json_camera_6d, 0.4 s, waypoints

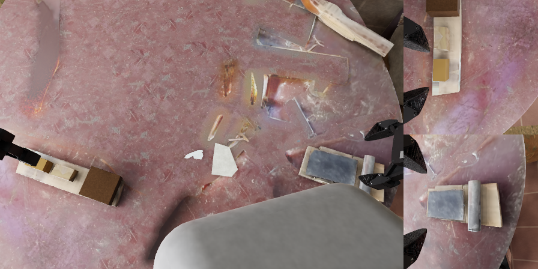R 366 56 750, -27 22 94, -29 91 -30, 88. L -416 52 761, 0 31 95, -95 -30 10, 58. Camera 854, 0 -31 -95
{"right": {"position": [0.366, 0.056, 0.750], "rotation": [0.918, 0.353, 0.181, -0.292, 0.909, -0.296], "gripper": 0.088}, "left": {"position": [-0.416, 0.052, 0.761], "rotation": [-0.316, 0.901, -0.296, -0.949, -0.301, 0.095], "gripper": 0.058}}

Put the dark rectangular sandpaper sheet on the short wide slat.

{"done": true}
